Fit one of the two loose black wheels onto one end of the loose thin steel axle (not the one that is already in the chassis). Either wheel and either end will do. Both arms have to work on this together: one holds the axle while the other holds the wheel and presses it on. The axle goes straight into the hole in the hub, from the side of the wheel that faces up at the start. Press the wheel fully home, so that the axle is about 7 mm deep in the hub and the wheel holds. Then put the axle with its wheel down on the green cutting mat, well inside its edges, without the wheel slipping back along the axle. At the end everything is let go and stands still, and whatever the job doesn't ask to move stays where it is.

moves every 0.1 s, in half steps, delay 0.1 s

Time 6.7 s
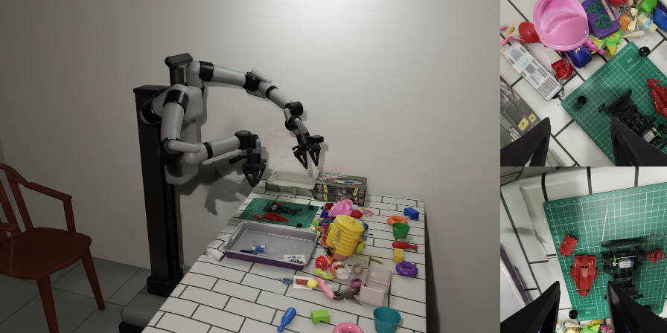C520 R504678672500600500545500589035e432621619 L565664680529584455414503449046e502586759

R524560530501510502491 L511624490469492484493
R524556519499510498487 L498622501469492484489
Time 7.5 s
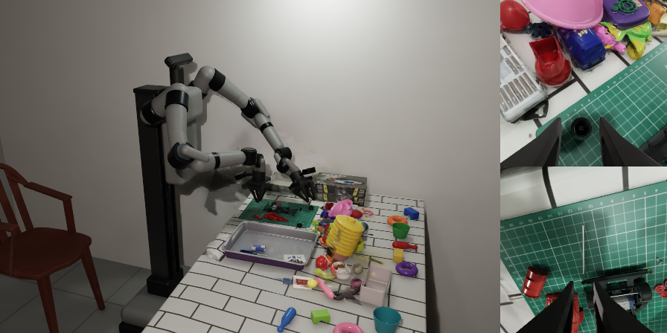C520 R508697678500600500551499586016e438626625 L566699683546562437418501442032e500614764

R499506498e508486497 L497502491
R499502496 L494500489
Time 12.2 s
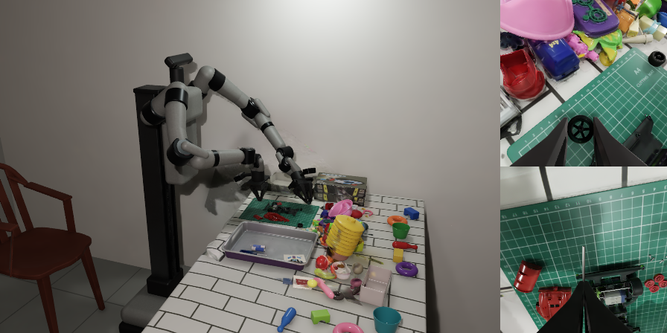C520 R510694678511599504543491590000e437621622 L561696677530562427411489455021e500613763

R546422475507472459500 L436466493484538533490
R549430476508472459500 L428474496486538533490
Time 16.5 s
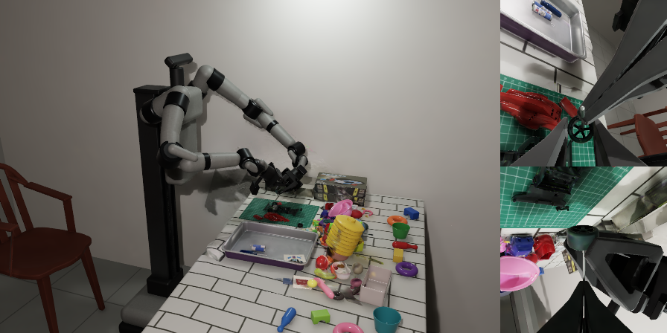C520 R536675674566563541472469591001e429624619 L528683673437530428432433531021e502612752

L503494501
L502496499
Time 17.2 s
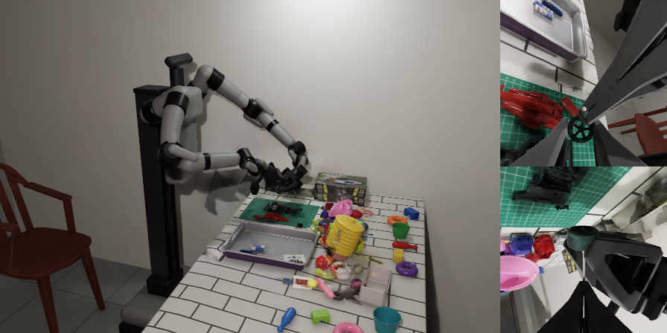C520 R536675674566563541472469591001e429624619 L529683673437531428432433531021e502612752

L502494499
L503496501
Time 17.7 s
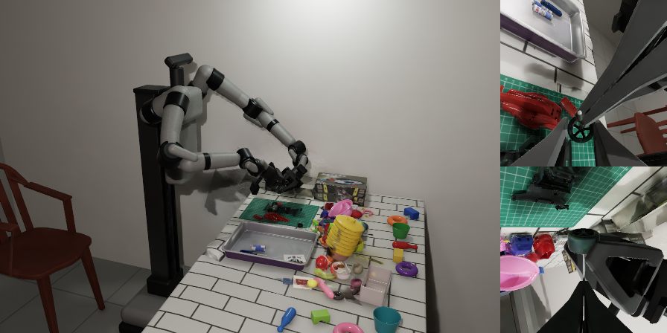C520 R536675674566563541472469591001e429624619 L529682673437531429432434531021e502612752

L503496501
L503496501
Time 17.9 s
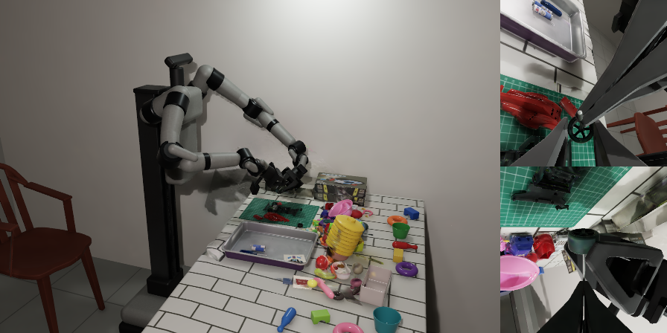C520 R536675674566563541472469591001e429624619 L529682673437531429432433531021e502611752

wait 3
R497504499 L504494501
R494506500 L506492500
R494508500503502501500 L508490499
R491512499 L510488498
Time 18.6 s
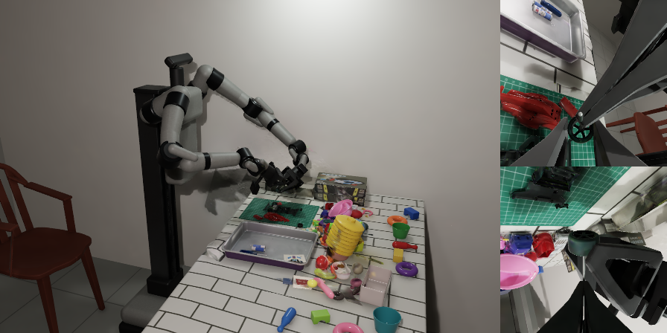C520 R536674674567562541472469591001e429624619 L529681673437531429432433531021e502611752

R489518498501502504500 L512488498
R486520497 L514484497
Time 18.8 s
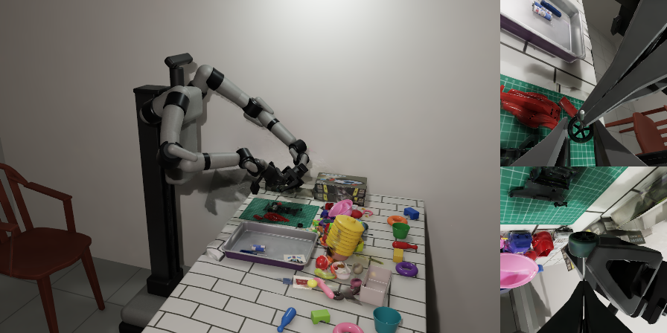C520 R536674674567561541472469591001e428624619 L529681673436531429433433531021e502611752

R484522497502502506500 L514484497
R482526498501502508500 L516482498
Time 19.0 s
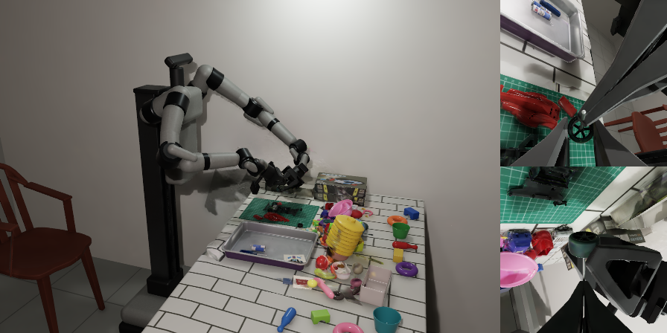C520 R536674674568561541472469591001e428624619 L529681673436531430433432531021e502611751

R482528496501502508500 L518482498
R480530497501502508500 L519480495
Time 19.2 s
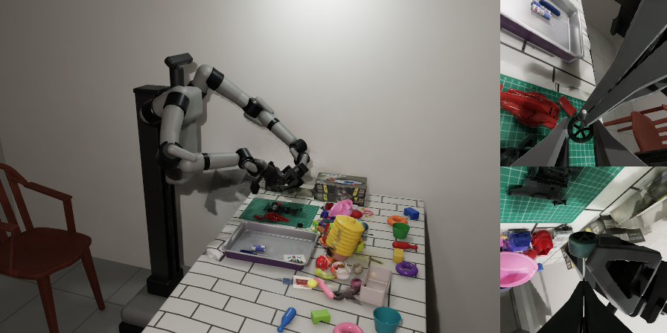C520 R536674674568561542472468591001e428624619 L529681673436531430434432531021e502611751

R478532497502502510500 L521478494
R476534498502500510500 L520478497
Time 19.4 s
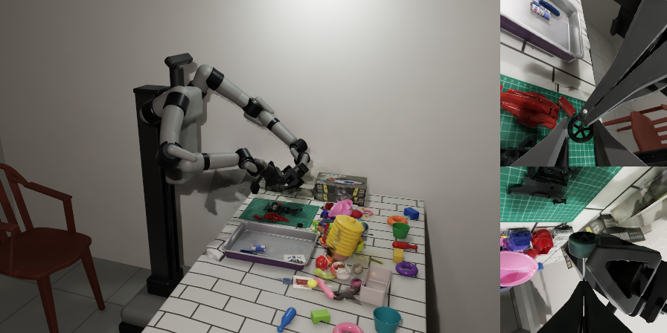C520 R536674674568560542473468591001e428624619 L530680673435531430434432531021e502610751

R476534498500500511500 L519480495
R476536498499500509500 L519480495
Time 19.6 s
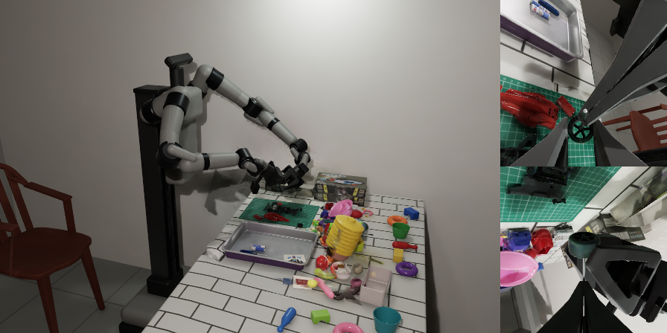C520 R536674674568560542473468591001e428624619 L530680673435531430434432531021e502610751

R476536498499500509500 L519480495
R476536498500500511500 L519480495
R476534498500500511500 L519480495
R476536498500500511500 L519480495
R476536498500500511500 L519480495
R476534498499500509500 L518480496
R476536498500500511500 L519480495
R474538499500500511500 L519478495
R474540499500500511500 L519476495
R472540499500500513500 L521474494
R472540499500500511500 L521474494
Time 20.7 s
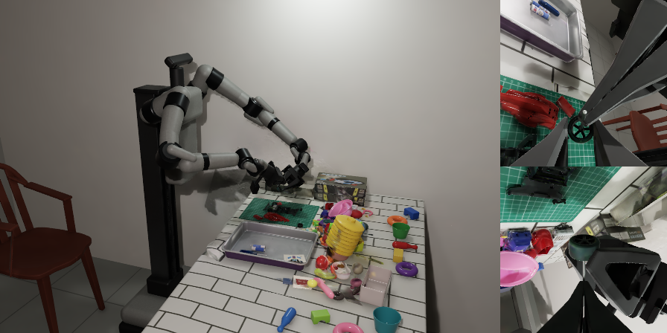C520 R536674674568560542473468591001e428624619 L530680673435531430434432531021e502610751

R472540499500500511500 L519476495497496497490
R474540499500500511500 L519478495497496497490
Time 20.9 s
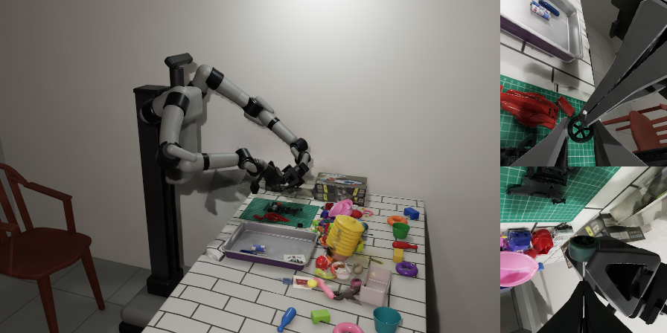C520 R536674674568560542473467591001e428624619 L530680673435531430434431531021e502610751

R472540499500500511500 L519476495496496495490
R474540499500500511500 L519476495494496496490
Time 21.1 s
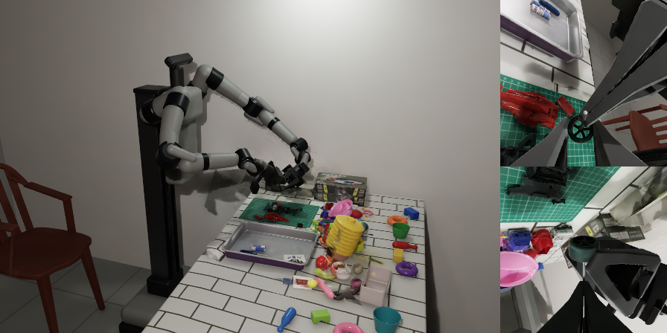C520 R536674674568560542473467591001e428624619 L530680673435531431434431530021e502610751

R474540499500500511500 L519478495495496498490
R474540499500500511500 L519478495495496498490
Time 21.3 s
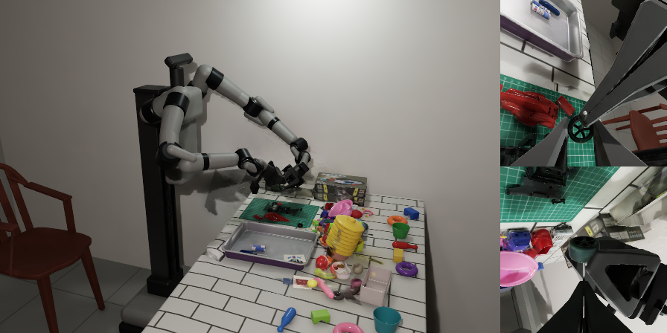C520 R536674674568560542473467591001e428624619 L530680674435532431434431530021e502610751

R474542499498500511500 L519478493495496498490
R473542497498500513500 L521476493494496496490
R472544499499500515500 L521476493494496496490
R471544498500500517500 L523474492495496498490
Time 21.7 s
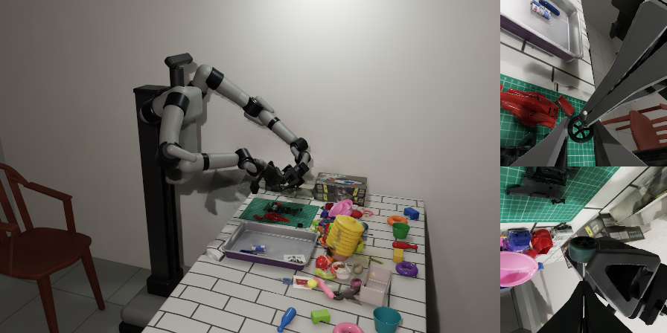C520 R536674674568560542473467591001e428624619 L530680674435532431434431530021e502610751

R471546498500500517500 L523472492495496498490
R471546498499500515500 L523472492494496496490
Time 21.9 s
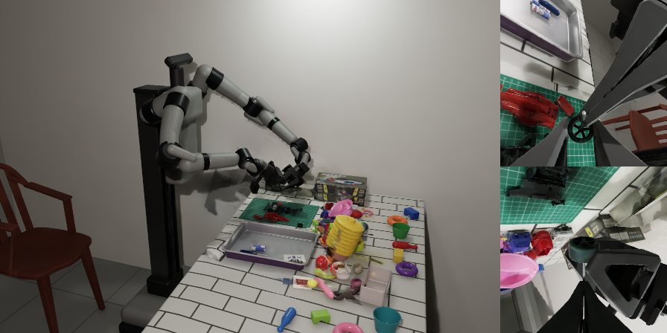C520 R536674674567561542474466590001e428624619 L530680674435531431434431530021e502610750

R471544498498500513500 L523472492494496496490
R470544498498500513500 L523472492494496496490
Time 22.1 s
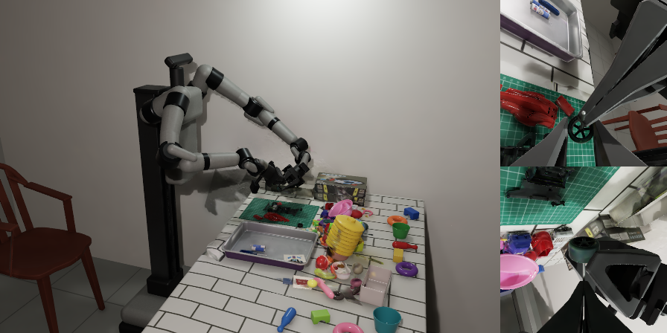C520 R536674674567561542474466590001e428624619 L530680674435531431434431530021e502610750

R470544498498500513500 L523472492494496496490
R471544498498500513500 L523472492494496496490
R471544498498500513500 L523472492494496496490
R471544498498500513500 L523472492494496496490
R471544498498500513500 L523472492494496496490
R478534499497498510500 L516480492494496496490
R487524498493496505500 L510490492494496496490
R495514498494496502500 L504498492494496496490
R500506500494496500500 L496508495495498498490
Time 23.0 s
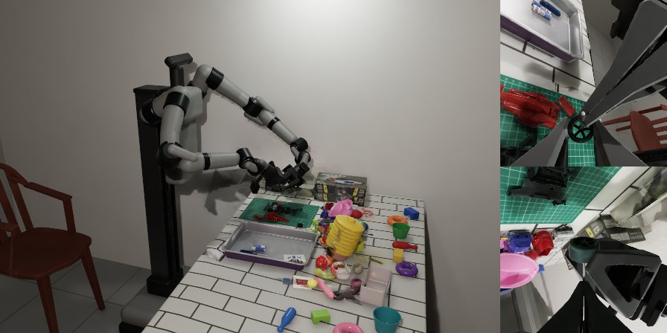C520 R536674674567561542473468591001e428624619 L530680673436532430433432530021e502610751

R496508501 L493508498497498499518
R496506501 L493508498498498501518
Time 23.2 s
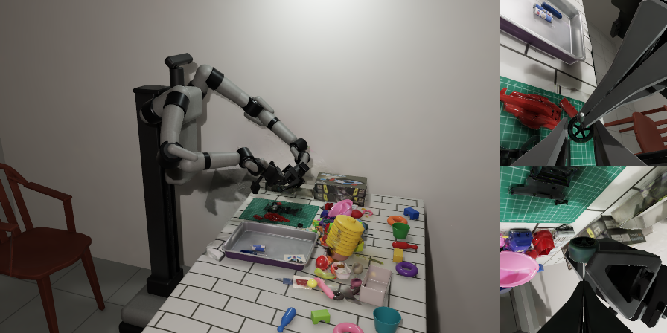C520 R536674673567562541472470591001e429624619 L530680673437532429432433530022e502610751

R496506501 L498508511498500501522
R498504501 L501512525500500500510
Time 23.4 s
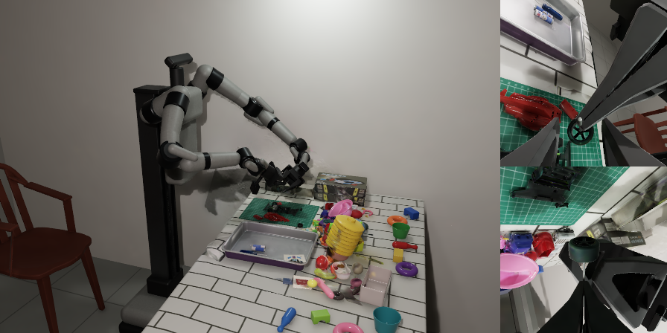C520 R536674674567562541472470591001e429624619 L530680672437531429432433531038e502610752

R500504500 L508518550500500500505
R500504500 L511528571
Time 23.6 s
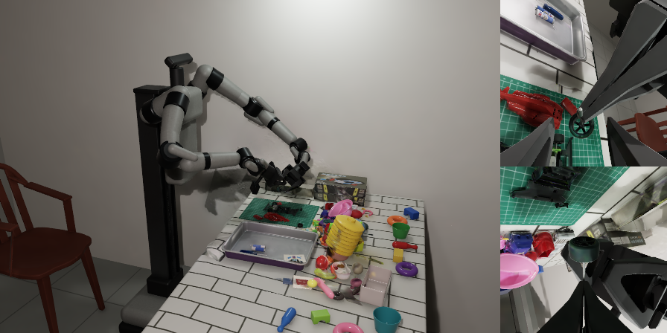C520 R536675673566562541472470591001e429624619 L532680676438531428431434531044e502610754

R498504501 L512530562
L512532551
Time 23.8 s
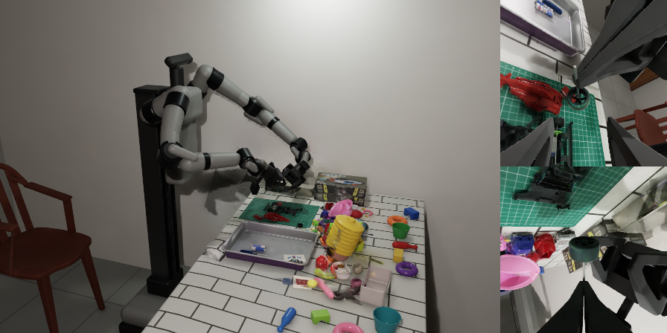C520 R536675673566563541472470591001e429624619 L533683683437532429432434531044e502611755

L506518523
L498508507
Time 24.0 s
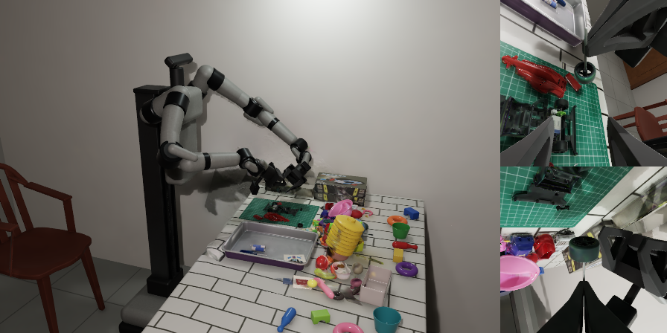C520 R536675673566563541472469591001e429624619 L535684687438532428431434530044e502611756

L493504498
L492504496
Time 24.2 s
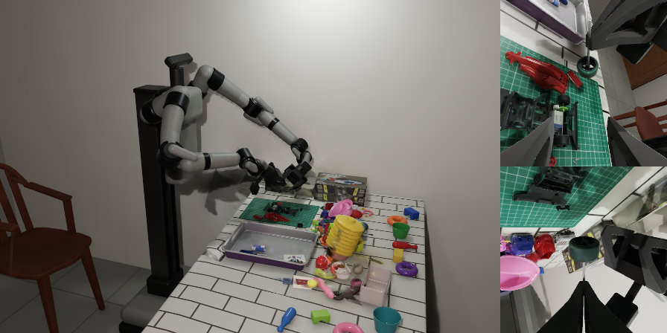C520 R536675673566563541472470591001e429624619 L535684687438532428431434530044e502612756

L492506496
L493506498
L493504498
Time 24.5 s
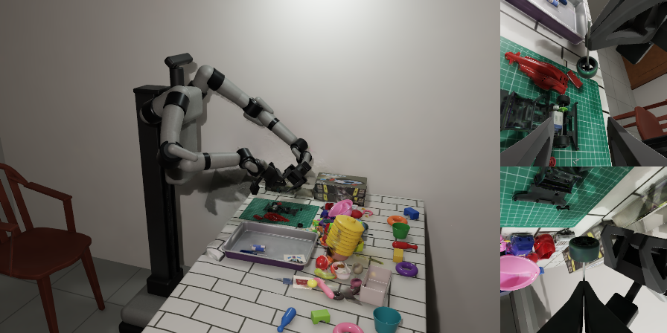C520 R536675673566563541472470591001e429624619 L534685686438532428432434530044e502612756

L496502499
hold
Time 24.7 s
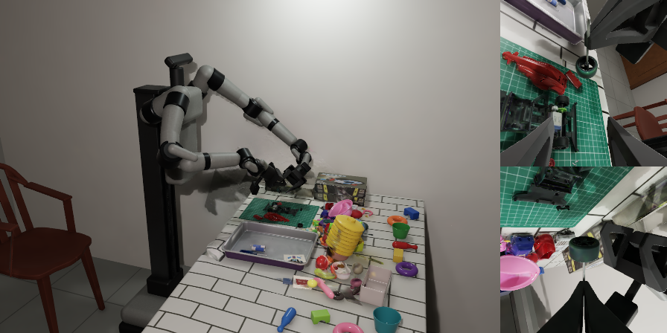C520 R536675673566563541472470591001e429624619 L534685686437531429432434531044e502612756

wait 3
R484502497493494505500
R469506496486488509500
R450508497476480517500
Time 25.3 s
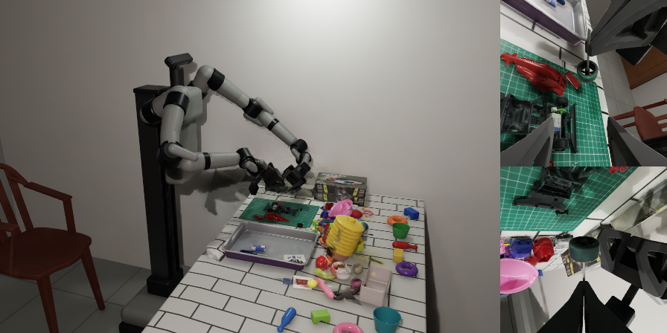C520 R532677674562567541469472591001e429622618 L534685686437531429432434531044e502612756

R442510493470474522500
R442514500466470525500
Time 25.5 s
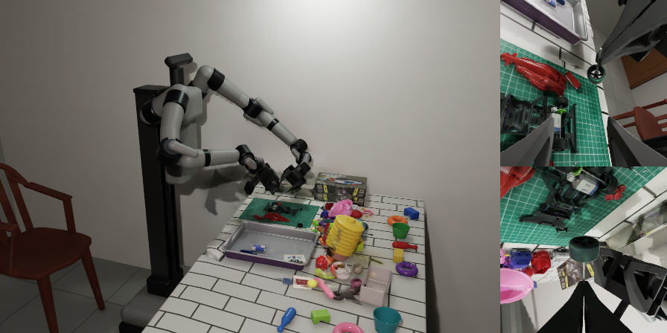C520 R526679674552576539463479590001e430618617 L534685686437531429432434531044e502612756

R446518503465470526500
R455522510465468526500
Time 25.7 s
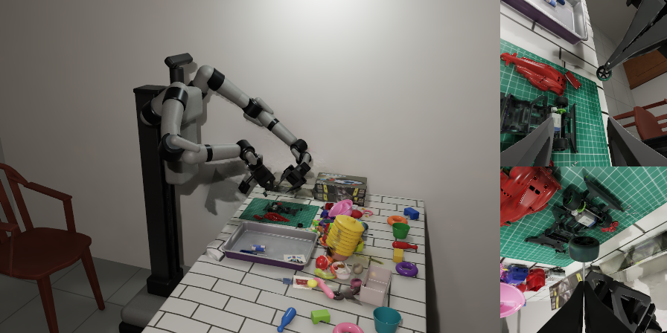C520 R520681674543583535457485589001e432616618 L534685686437531429432434531044e502612756

R461526510465468527500
R471528513467470527500
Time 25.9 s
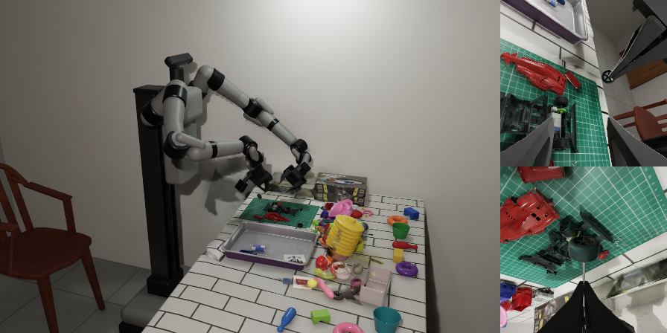C520 R514685675526593526446492584001e438614620 L534685686437531429432434531044e502612756

R474532516466468525500
R481536518468468524500e581466554
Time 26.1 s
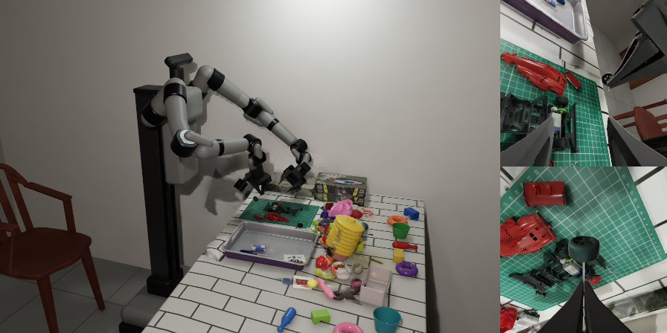C520 R510689676515598516437497577001e445613624 L534685686437531429432434531044e502612756

R486538516468470524500e583458564
R503532509477480513500
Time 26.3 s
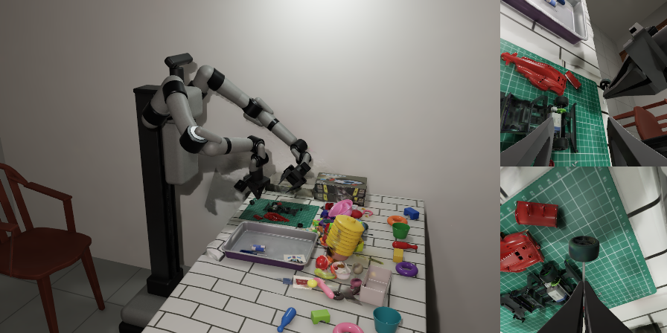C520 R507694677505600508431498572001e451611629 L534685686437531429432434531044e502612756

R509532512489488506500
R498534505495496504500
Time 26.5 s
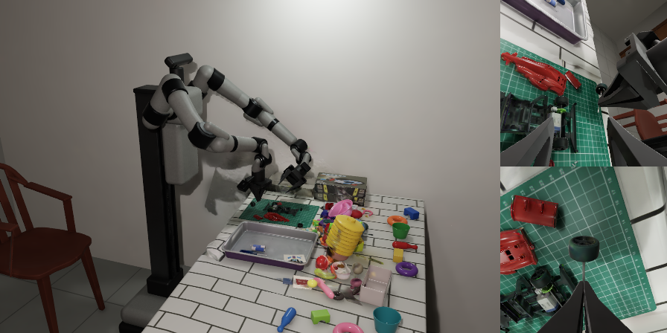C520 R508697679502600502426500567001e456610634 L534685686437531429432434531044e502612756

R497530499e517484517
R501520502e516474515
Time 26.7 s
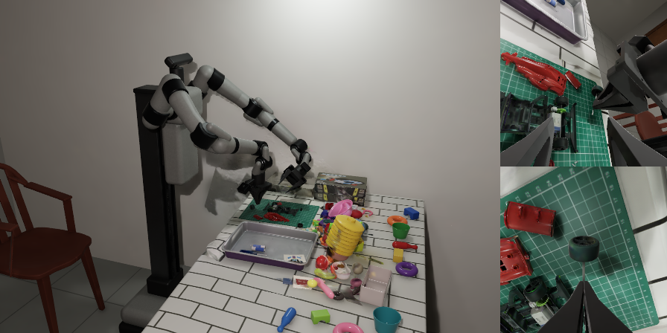C520 R506702679499600500425499567001e458609636 L534685686437531429432434531044e502612756

R508510497
R517502500
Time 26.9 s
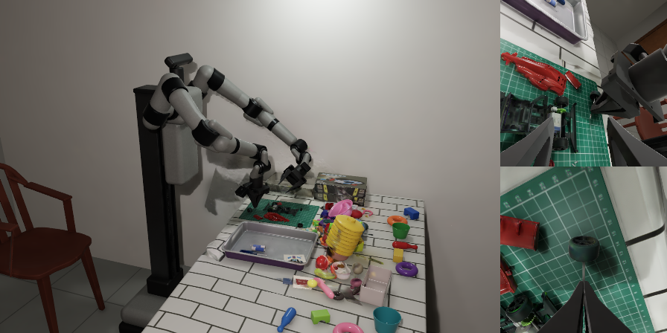C520 R506704679499600500425499567001e459608637 L534685686437531429432434531044e502612756

R508506499
R506504498501500497518e510478509
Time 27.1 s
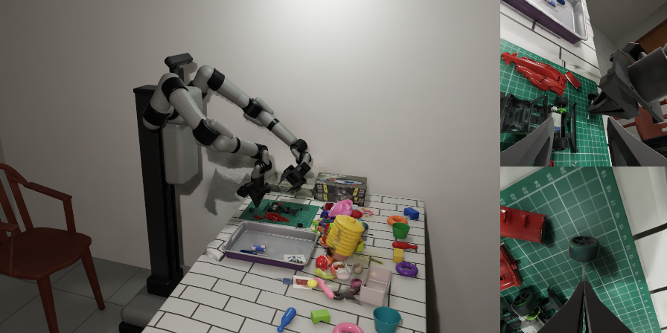C520 R507704679499600500425499567001e460608637 L534685686437531429432434531044e502612756

R504502499502500499518e510478509
R508494497499502498513
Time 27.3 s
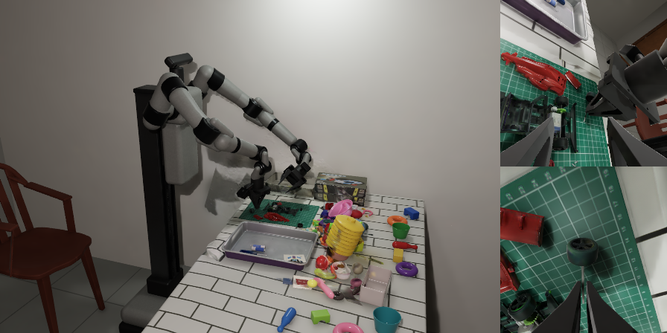C520 R505706679498600501425498566016e460606638 L534685686437531429432434531044e502612756

R515492499
R508496499
